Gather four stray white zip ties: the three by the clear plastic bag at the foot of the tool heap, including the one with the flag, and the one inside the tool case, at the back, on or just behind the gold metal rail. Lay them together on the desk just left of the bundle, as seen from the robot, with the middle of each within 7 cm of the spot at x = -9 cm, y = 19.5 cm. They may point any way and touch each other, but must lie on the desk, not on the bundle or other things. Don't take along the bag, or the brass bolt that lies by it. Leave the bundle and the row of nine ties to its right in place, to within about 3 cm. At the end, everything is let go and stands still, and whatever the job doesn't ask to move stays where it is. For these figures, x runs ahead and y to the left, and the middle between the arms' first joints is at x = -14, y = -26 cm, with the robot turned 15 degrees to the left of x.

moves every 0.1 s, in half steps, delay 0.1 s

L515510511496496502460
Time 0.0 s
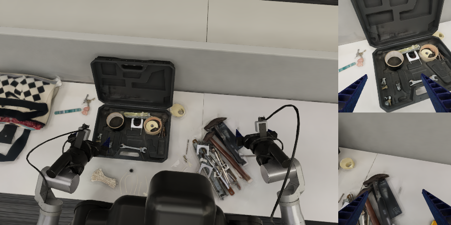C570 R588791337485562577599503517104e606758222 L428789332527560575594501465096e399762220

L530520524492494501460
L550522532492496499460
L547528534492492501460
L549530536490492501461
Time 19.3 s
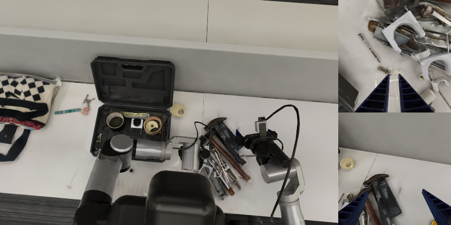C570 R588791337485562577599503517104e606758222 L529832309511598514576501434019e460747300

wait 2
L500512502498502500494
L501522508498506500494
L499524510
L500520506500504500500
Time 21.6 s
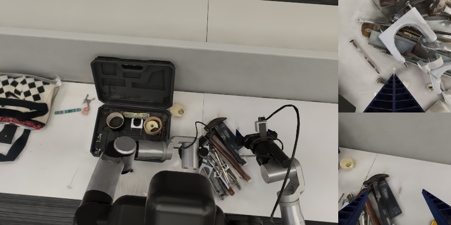C570 R588791337485562577599503517104e606758222 L529839312511599513572500431001e461747300

hold
L500476500
L500452500
L504424502
L504410500
L506442500
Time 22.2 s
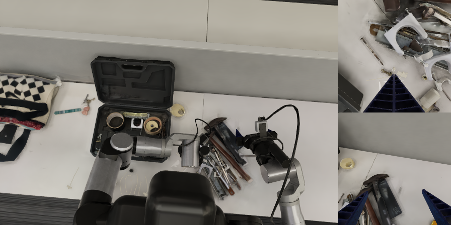C570 R588791337485562577599503517104e606758222 L528827312511599512572501431001e460744302

L508482501
hold
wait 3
L470478496500496500500
L438458493500494500500
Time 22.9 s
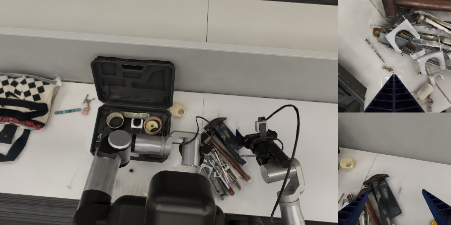C570 R588791337485562577599503517104e606758222 L527823311511599513573501432001e455740304

L420446494500494500500
L415442487498494498500
L425452488500494498500
L435464489500494500500
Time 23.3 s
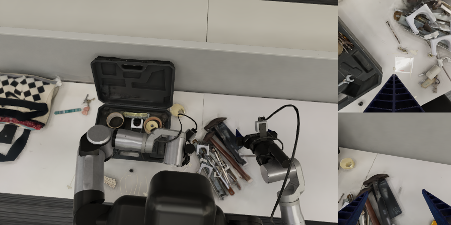C570 R588791337485562577599503517104e606758222 L509812311511598514577501436001e440736307

L439476489
L434484493500496498499e433498489
L433494491500494498500e431504482
L433502491500494500499
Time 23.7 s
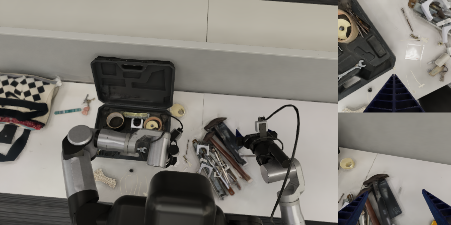C570 R588791337485562577599503517104e606758222 L496808309511598514579500439001e426734305

L433506491500494500499
L435508491500494500500
L435510491500494500499
L435510491
